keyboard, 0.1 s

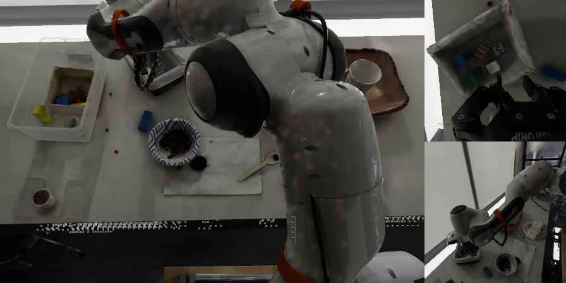R -210 751 644, -3 100 7, 15 7 -99, 44. Camera 870, -1 89 46, 100 1 0

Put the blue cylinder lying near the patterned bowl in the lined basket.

> s5 e4 x1
